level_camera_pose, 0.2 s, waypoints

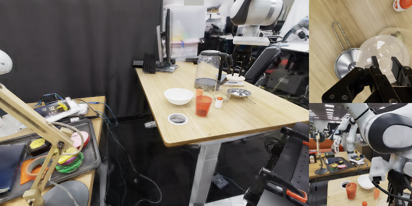R 424 240 755, -4 100 -7, -94 -2 35, 28. Camera 391, 0 48 88, 100 1 0
R606560439496600493406498535028

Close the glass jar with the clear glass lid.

R606558438496600491407500538000
